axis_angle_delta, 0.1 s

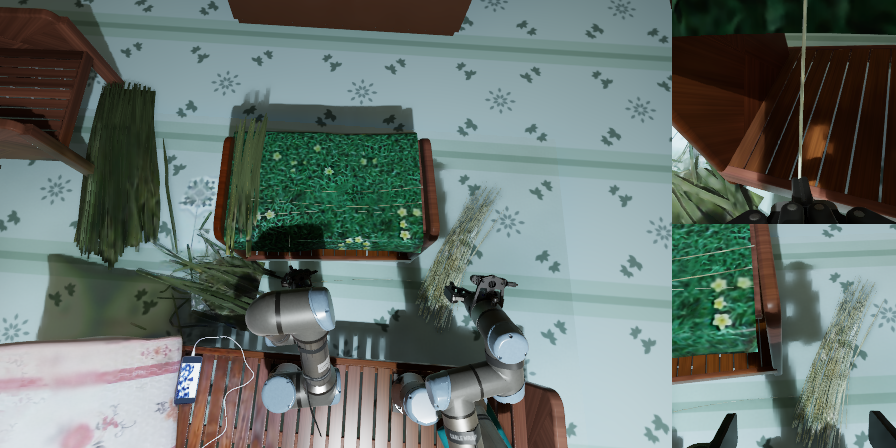R 373 -310 439, 50 -2 -86, -3 -100 0, 88. L 442 267 41, 65 44 -63, 40 -89 -21, 1. Camera 232 66 1497, 27 2 -96, 8 -100 0

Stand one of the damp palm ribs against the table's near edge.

left position: 0.0 0.1 -0.2; rotation: 0.39 0.85 -0.35 0.2; gripper: 0.0
